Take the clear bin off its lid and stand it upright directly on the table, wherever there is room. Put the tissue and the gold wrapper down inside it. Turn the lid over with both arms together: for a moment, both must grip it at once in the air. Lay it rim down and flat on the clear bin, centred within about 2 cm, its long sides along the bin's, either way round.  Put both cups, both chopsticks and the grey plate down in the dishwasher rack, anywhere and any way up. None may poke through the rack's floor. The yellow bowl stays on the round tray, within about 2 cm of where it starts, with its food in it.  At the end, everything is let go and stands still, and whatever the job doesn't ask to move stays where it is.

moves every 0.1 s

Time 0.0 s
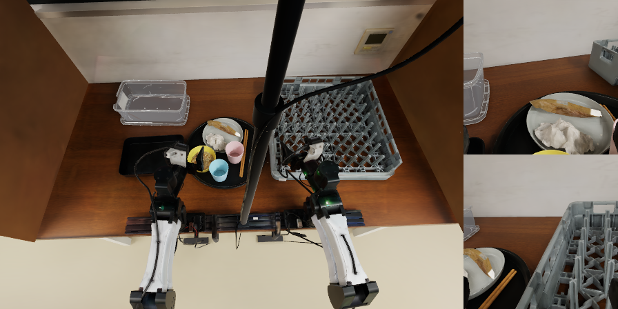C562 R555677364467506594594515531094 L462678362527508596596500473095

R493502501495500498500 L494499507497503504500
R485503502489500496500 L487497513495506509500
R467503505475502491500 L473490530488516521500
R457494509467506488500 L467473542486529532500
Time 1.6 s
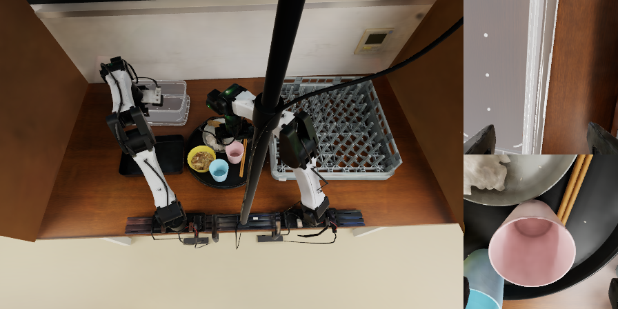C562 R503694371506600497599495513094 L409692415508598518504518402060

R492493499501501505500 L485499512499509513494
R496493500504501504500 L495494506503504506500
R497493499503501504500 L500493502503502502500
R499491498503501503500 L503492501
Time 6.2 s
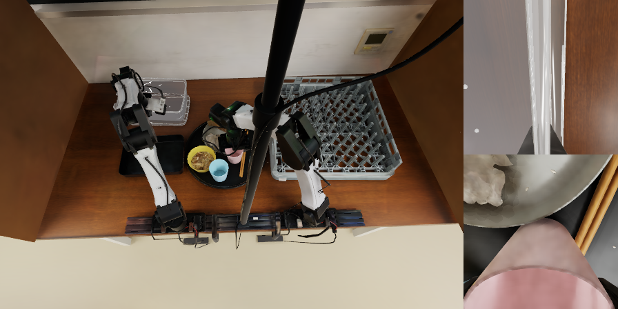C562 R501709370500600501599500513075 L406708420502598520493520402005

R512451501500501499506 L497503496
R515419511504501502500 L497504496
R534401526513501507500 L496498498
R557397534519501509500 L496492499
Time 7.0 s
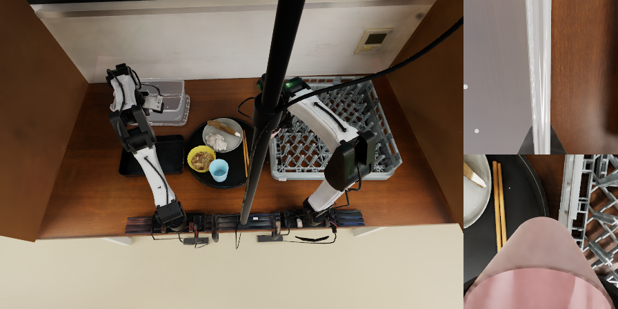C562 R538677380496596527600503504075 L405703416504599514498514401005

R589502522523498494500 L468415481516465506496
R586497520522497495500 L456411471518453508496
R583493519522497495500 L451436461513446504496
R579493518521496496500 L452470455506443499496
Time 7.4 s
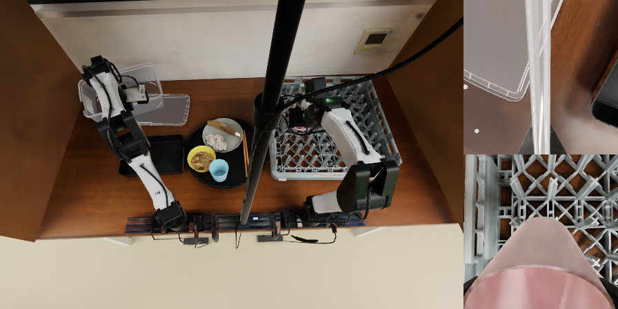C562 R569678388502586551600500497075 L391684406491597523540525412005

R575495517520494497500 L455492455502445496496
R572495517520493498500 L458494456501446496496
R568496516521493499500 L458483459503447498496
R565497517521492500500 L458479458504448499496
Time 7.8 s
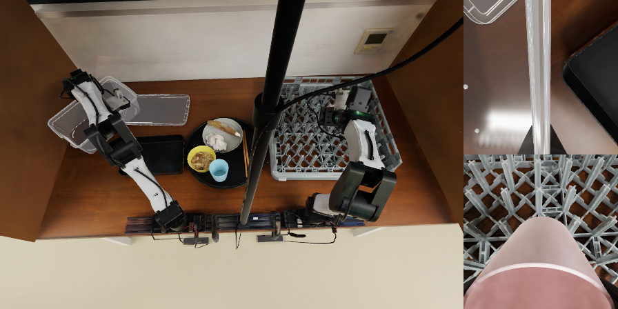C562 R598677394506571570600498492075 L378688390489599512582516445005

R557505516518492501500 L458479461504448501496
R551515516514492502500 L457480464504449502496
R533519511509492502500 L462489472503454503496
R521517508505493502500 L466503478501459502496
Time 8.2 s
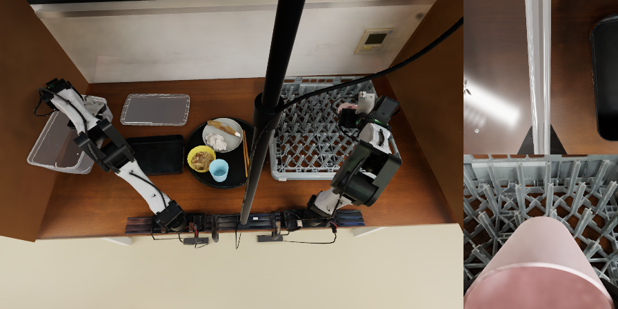C562 R617682399505560580600500494075 L366686378488599505599513492005

R506510504503493501500 L478525487498475499496
R500503502502495500500 L485538494497488499496
R496497500502496499500 L493546500496498499496
R495495499 L501551502494503497496
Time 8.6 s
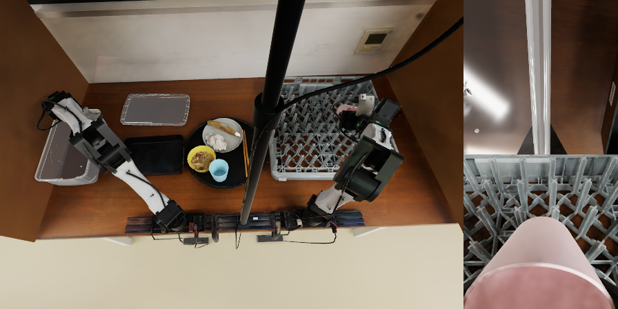C562 R617685399501560580600501497075 L362700375491600501599509506005

R496494499 L502540502495503498496
R498493499 L500527503496503500496
R499492500 L498506504499502502496
R499492500 L500500502499502502496
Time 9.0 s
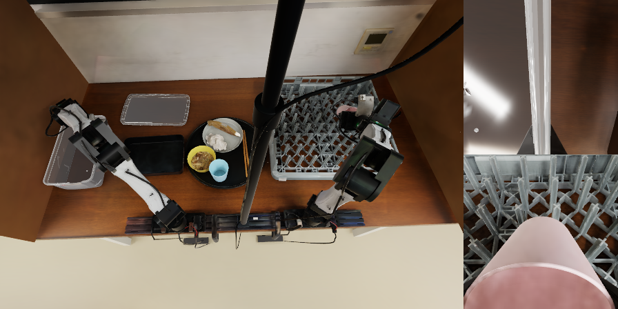C562 R617685399501560580600501497075 L362708375493600499600507505005

R499492500 L500500501498502502496
R499492500 L500500501498502502496
R499492500
R500493500
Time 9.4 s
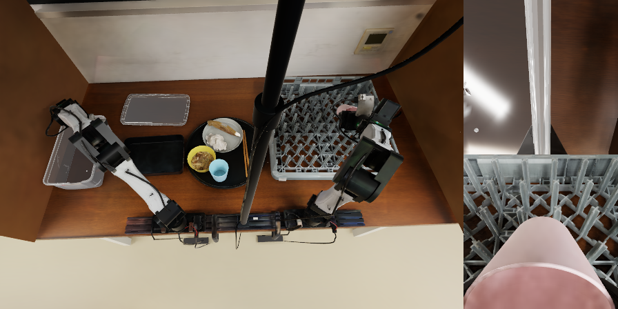C562 R617684399501559581600501498075 L362708375492600499600508505005

R500496500
R500498500
hold
hold
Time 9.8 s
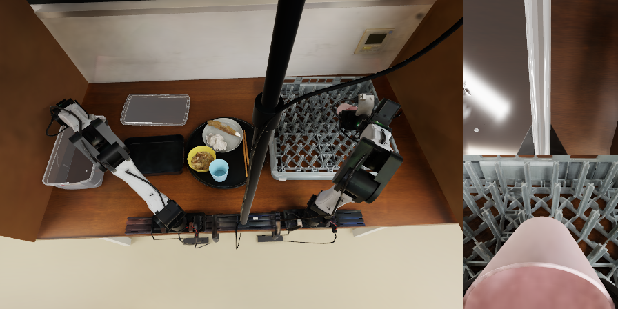C562 R616683399500559581600500499075 L362708375492600498600508505005

hold
hold
hold
hold
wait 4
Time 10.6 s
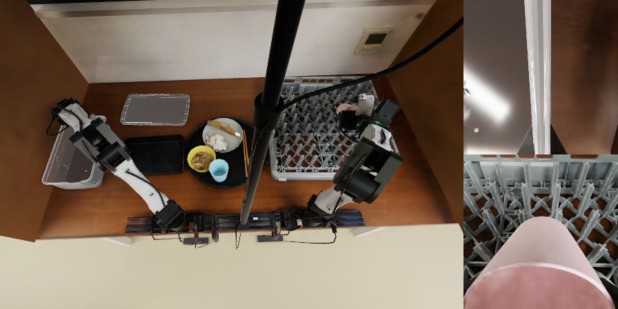C562 R616683399500558581600500499075 L362708375491600497599509504005

R502506503 L501499501500501500540
R503512505499499500500 L501499501500501500540
R503524504 L500499501501500500523
R501537503497499502500 L499500499
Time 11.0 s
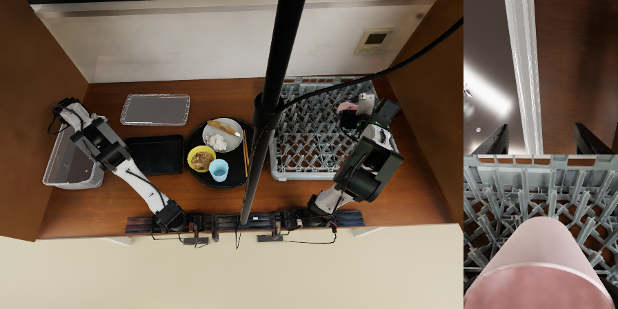C562 R617683400502556583600498499075 L362708376490599497600510502044

R499539500496499503500 L499489498
R498533499496500503500 L499479498
R499518500497500502500 L501450498
R500511500497500502500 L499423501504498502500
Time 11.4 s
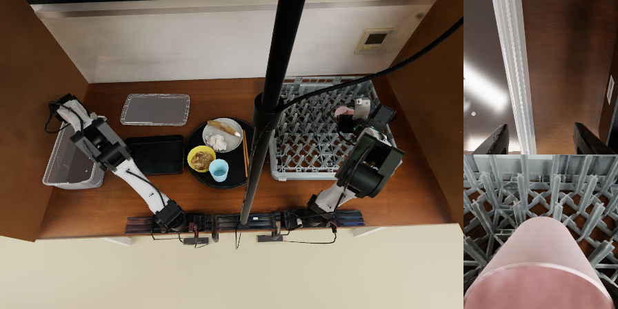C562 R617690400501557582600499500075 L365700373494600493600506501044

R501510500497500502500 L505425496505498504500
R500509500497500502500 L512442491506498505500
R500509500498500502519 L514470489504498502500
R501509501498500502519 L510480493504498502500
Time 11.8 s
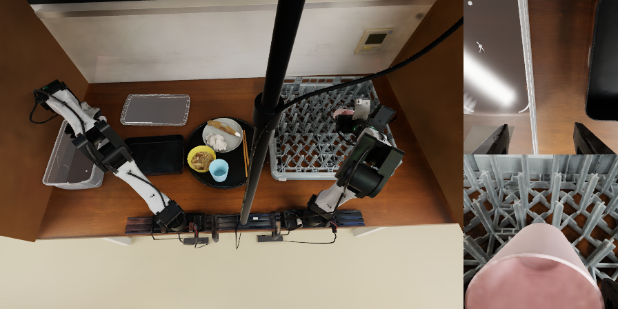C562 R617690400501557582600499500088 L367685371491600495600509502044

R500509501498500502511 L505490498503498501500
R500509501 L500496502
R501500493 L499495503503498501500
R501489486 L499495503503498501500
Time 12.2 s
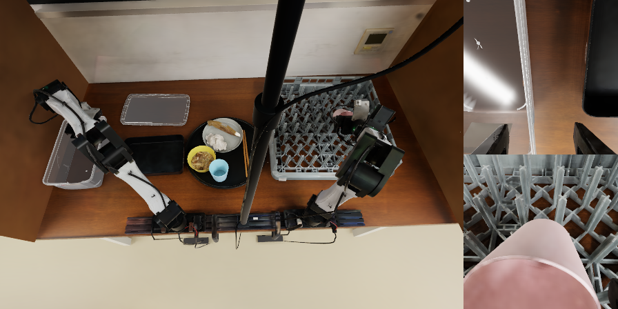C562 R616692399499560580600502500093 L368685370492600495600509502044

R491468471498499500500 L499495503503498501500
R484447460500498496500 L499495503503498501500
R450452463496493492500 L499495503503498501500
R421470469490490489500 L500495502
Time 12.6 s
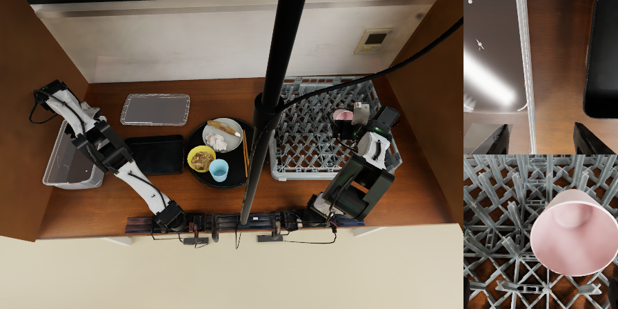C562 R603683386494567574600504505093 L368685370491600496600509502044

R411490473485490489500 L500495501
R421502471484495490500 L500495501
R435507471483501490500 L500496500
R441507473484503490500 L500496500
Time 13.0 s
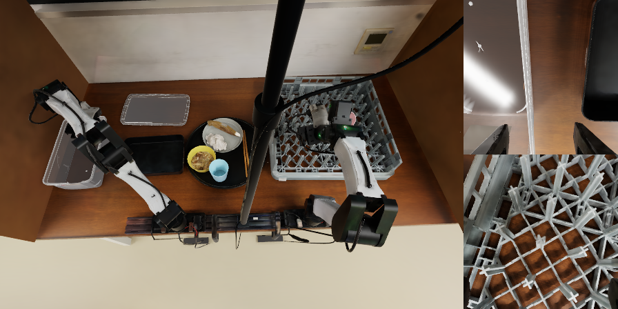C562 R569684375486582556596499526093 L368685371491600497600509503044

R444501477486505490500 L500496499
R444491483490506491500 L501496499
R441490486491506492500 L501498499
R439492486491506493500
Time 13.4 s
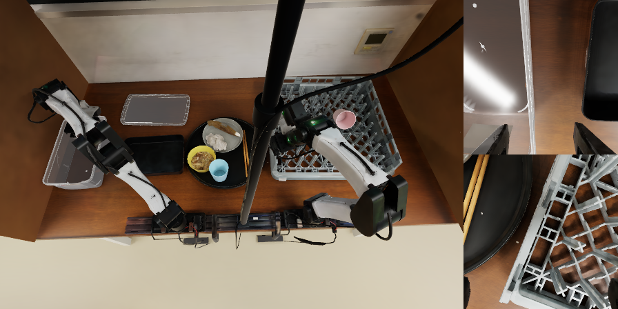C562 R547685366489592539593497535093 L368683371490600498599510504044

R436493486491506494500
R433493486491505495500
R430493486491504496500
R428495485490502496500
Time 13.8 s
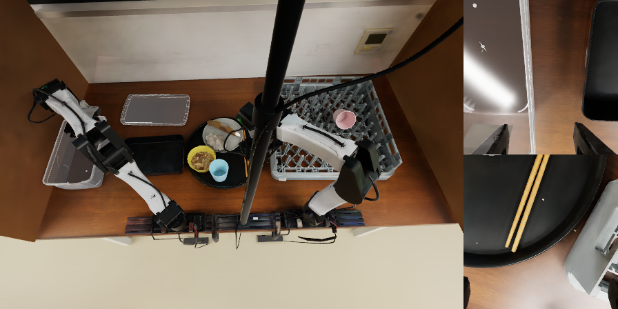C562 R520685358497598520591495541093 L368683371490600498599510504044

R426498483490501497500
R424501481489500498500
R429507480488499499500
R434512481488499499500
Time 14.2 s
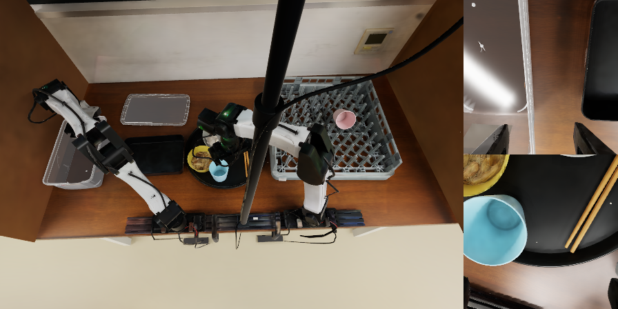C562 R496688352501600506589496546093 L368683371491600498599509504044

R451512485491499499500
R463511489493500500500
R484502496498501501500
R497497501
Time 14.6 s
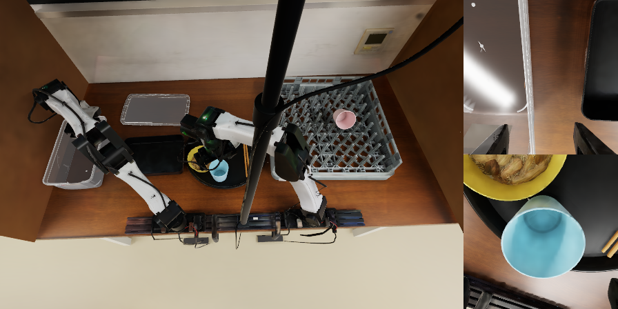C562 R485692348502600498588499548093 L368684371491600498599509504044

R502495502
R503495502
R503495502
R503495501
R503495501
R503495501
R502494501
R501495501
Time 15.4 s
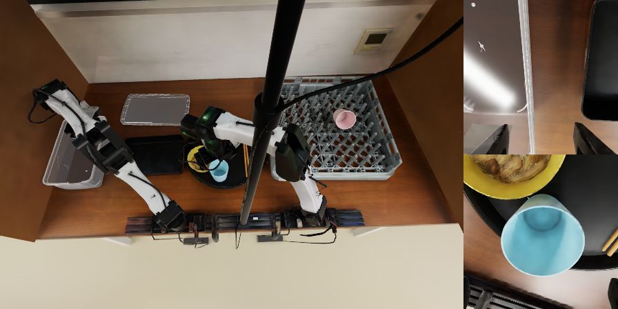C562 R486692348502600498588499547093 L368684371491600498599509504044

R501496501
hold
hold
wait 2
R502510501
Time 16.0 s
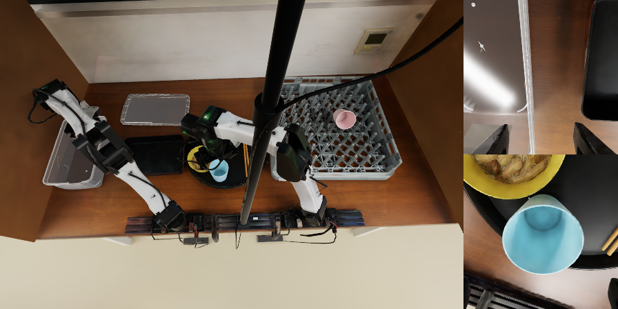C562 R486691348501600499588500547093 L368684371491600498599509504044

R503520501
R503538502
R503551501
R504549500
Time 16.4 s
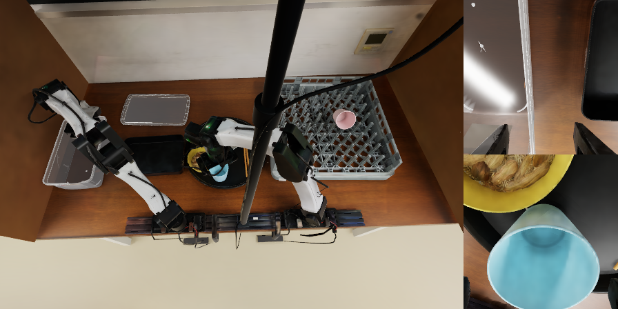C562 R486702348500600499588500547093 L368684371491600498599509504044

R504542500
R502526501 L511500505500506499500
R502517501 L522500509501513498500
R501511501 L554499525503530496500
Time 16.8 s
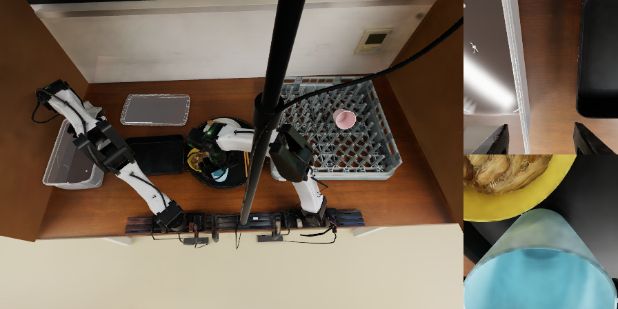C562 R487709348500600500588500547093 L370684371492600497600508501044

R501508502 L582498538506546493500
R501508502 L607498549508560491500
R501508502 L617498553509567489500
R501508502500500498477 L607501547508562489500
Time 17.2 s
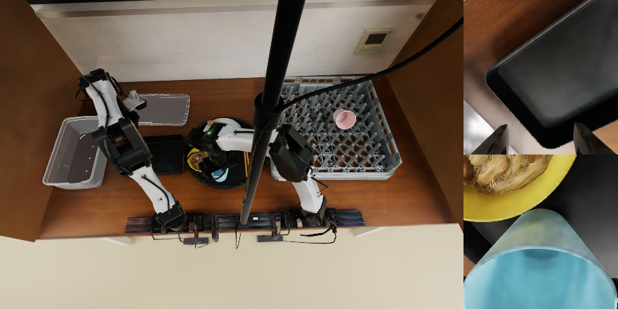C562 R487709348500600500588500547088 L406682386501600507581503442044

R501508502500500498477 L593503541506556489500
R501508502499500498489 L583503535506551490500
R500508501 L581503535505549491500
R500496502 L582504538506549491500
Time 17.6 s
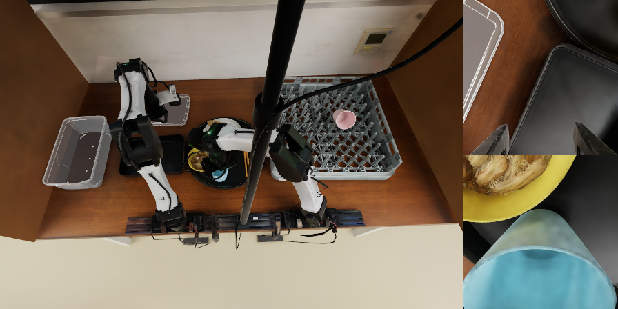C562 R487709348500600500588500547075 L435681396514599510539503408044

R499485502 L583508540505549490500
R506452507501500500506 L581516538503549490500
R509420513504500503500 L580522537503549490500
R528403527510502508500 L574532533504547491500
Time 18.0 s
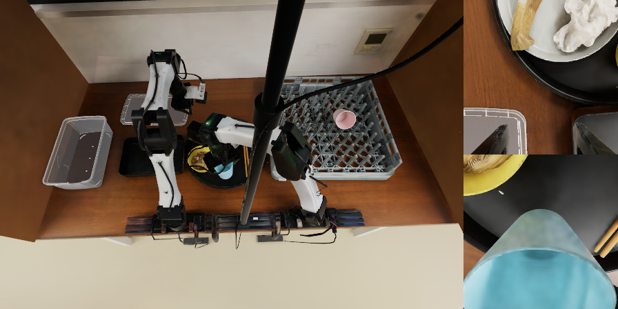C562 R493698349509600496589494546075 L461684407525597503490506401044

R546396538516503512500 L568540530504545491500
R566421544523506513500 L550539522502536492509
R573450546529507513500 L536537515501528493509
R581482539528507508500 L519525508501517495507
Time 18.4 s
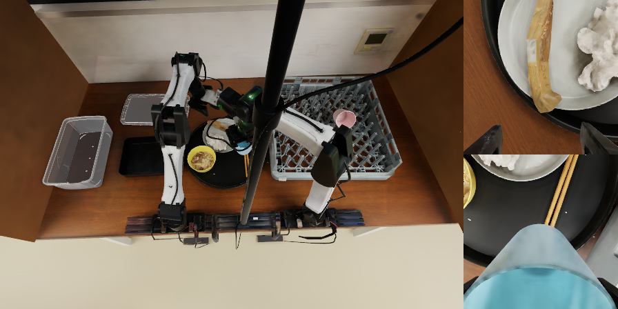C562 R514676364495598520594498534074 L476694413531595496457510410053

R583500535525507503500 L509515505501509496500
R580501533523507502500 L504509503500503497500
R577496532523506502500 L500507500498499498500
R575491531523505502500 L500507499497499498500
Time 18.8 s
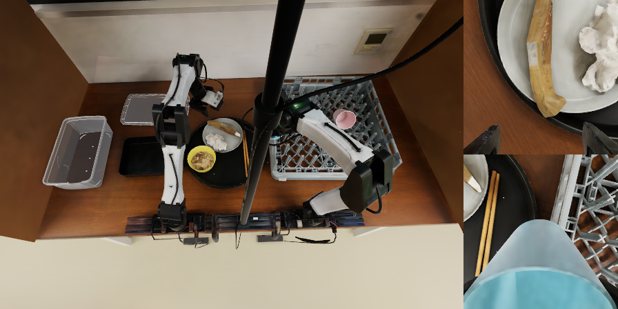C562 R538679377495590542598496520074 L477695413531595496454511412055

R573491530523504502500 L502505499
R570493528522503503500 L503505500
R565494526520501504500 L503505501
R560496525519500504500 L503505500
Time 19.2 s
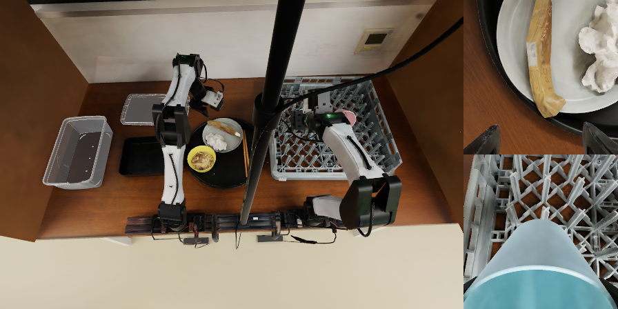C562 R567677390503576565600494503074 L477695413531595496454511412055

R555497527520499505500 L503505500
R545503523517497505500 L502505500
R537511521513495505500 L501505500
R518521514506493504500 L501505500
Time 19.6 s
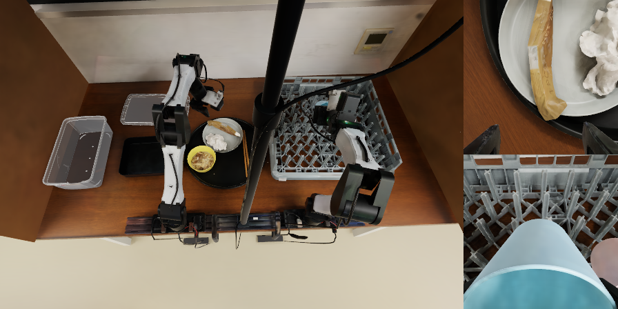C562 R592679400508559580600497492074 L477695413533594495454512412055

R505524508503492503500 L500505501
R492523502501491503500 L500505501
R486524498501492502500 L499505501
R484523497501494502500 L499504501
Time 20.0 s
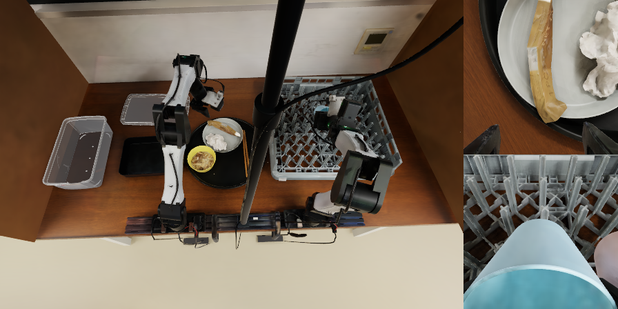C562 R594689401504559580600499496074 L478696413533594494454511412055

R485523496501495502500 L499502501
R488512498501496502500
R488505497499496502500
R488505496498496502500
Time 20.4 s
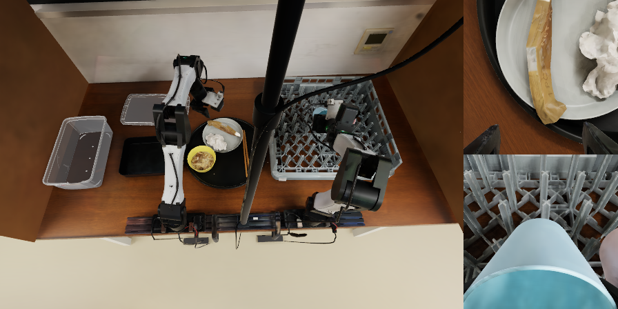C562 R594691401504558582600498496074 L478696413533594494454511412055

R488504497499496502500
R488504497499496502500
R489504496498496502500
R489505496498496502500
R489504497499496502500
R490504497499496502500
R492503497499497502500
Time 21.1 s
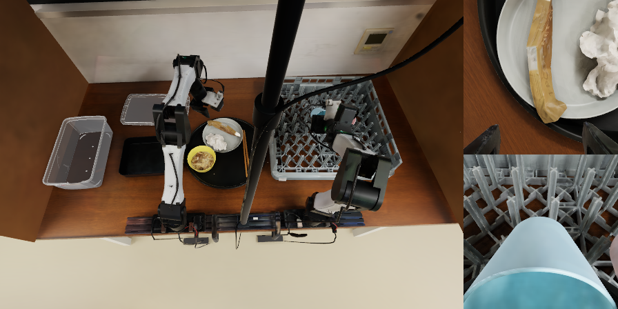C562 R591692401501559581600500499074 L477696413533594494454511412055

R496501498
hold
R501499499
R501499499
R501499499
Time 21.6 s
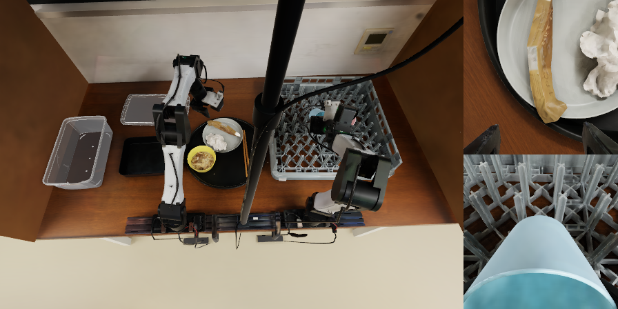C562 R590693400499559580600501501074 L477696413533594494454511412055

R502498500
R503496501
R503496501
R503496501
R502496501
R502496502
R502496502
R502497502
R501497502
R501497502
R502497502
R502497501
R501497502501501499520 L509504497496498501496
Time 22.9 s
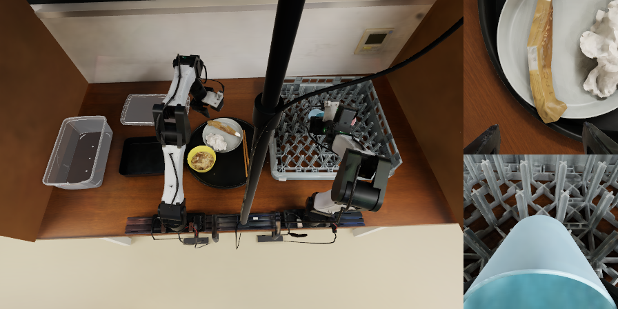C562 R590693400499559580600501500079 L477696414533594494454511412054

R501497502501500499520 L518509495491495502500
R500498501501500500511 L524523492488494503495
R498498502 L529535491487494503500
R498488494 L521553491491497502500
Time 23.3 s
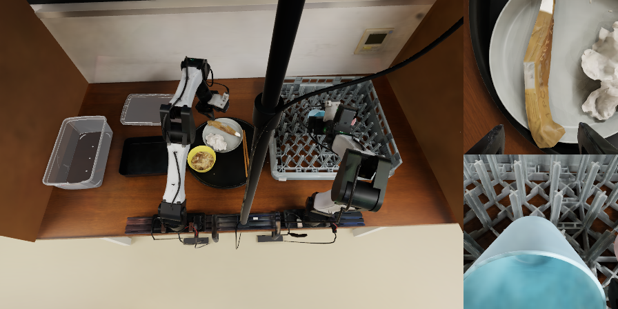C562 R591693400501560580600500499093 L483703413532594488460502409049

R499480485 L510568494495498501500
R487465470498499500500 L502561488495499501500
R476456461496498500500 L501541486495500501500
R440468464487498499500 L501522490497501501500
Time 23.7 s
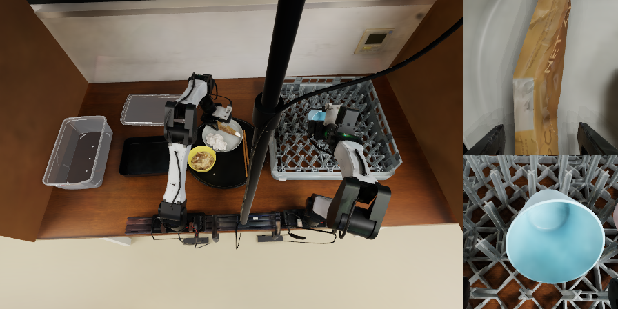C562 R584685387499567574600500501093 L484721412532594486461499408049

R408484473479498498500 L502514492
R404503477474501498500 L502513493
R420508481476509497500 L501513493
R431509484479513496500 L501510493
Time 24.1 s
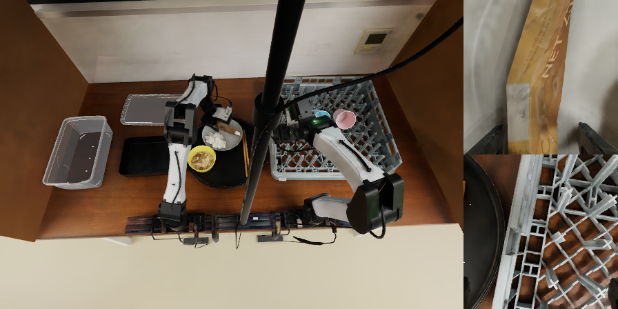C562 R549685376494587549599499514093 L485722412532594485461499408049

R430508485480512498500 L501507493
R431516485480511499500 L501507493
R429524484479510499500 L501507494
R437540484478508499476 L501507494
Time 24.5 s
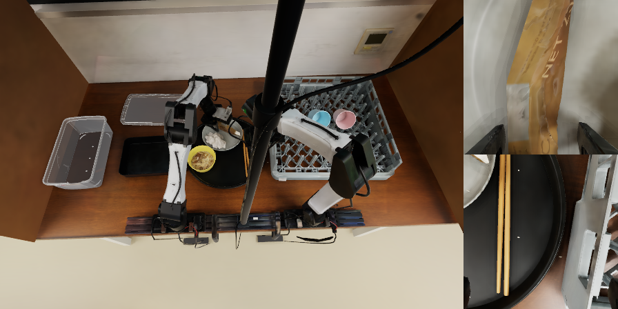C562 R525690371500596528599497511087 L485722412532594485461499408049

R444552484478507500476 L501508493
R464556485482505501470 L501508494498501502460
R477555487487504502481 L501508493498501502460
R493556490494503502492 L499506493497501502474
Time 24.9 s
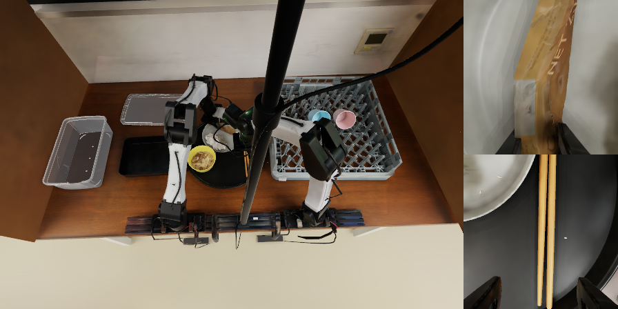C562 R512705370498599516600501506052 L485722412533594487461500408023

R509566487497502498500 L499506492497501502478
R514561485495501495500 L498495493498501502478
R514550487494500494500 L498484493498501502478
R508533492496500496500 L487454491498494502490
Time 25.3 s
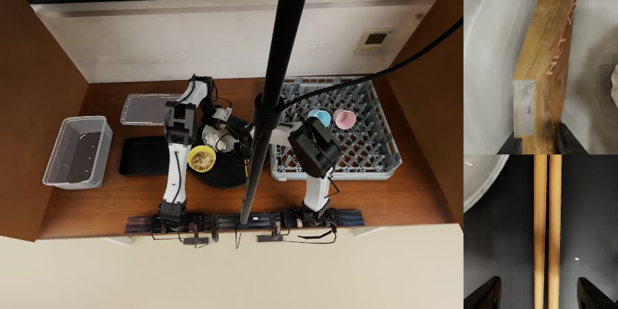C562 R513719369497599516600502505052 L484722410531593483461497408022

R506524494496500496500 L477424496502488500490
R506520494496500496500 L449403499508470499490
R506520495496500496500 L420390501514455499490
R506515494496500496500 L407416491511451499490
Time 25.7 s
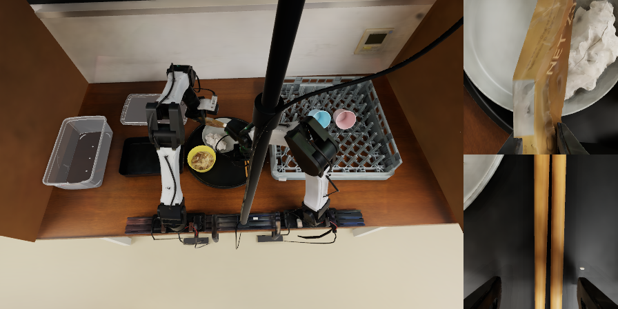C562 R513722369497599516600502505052 L470703405531594487483492402022

R507511493496500496500 L411452483506455499490
R507510493496500497500 L423486478502462498490
R507510494496500497500 L427499477501466498490
R506510493496500497500 L427492478503467499490
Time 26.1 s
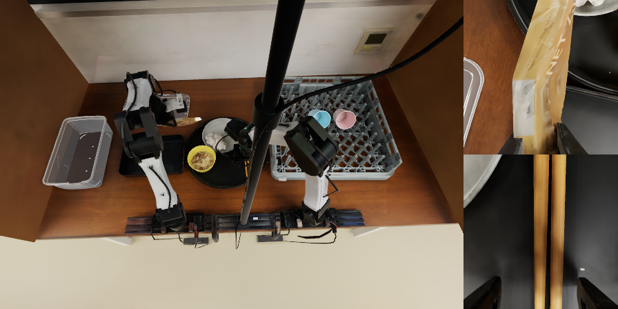C562 R513723369498599516600502505052 L436697398532595505534493406022

R506510493496499497500 L425483480505467500490
R506510493497499497500 L425478481506467501490
R506510493497499497500 L425479482506467501490
R506510493496499497500 L425480481505467501490
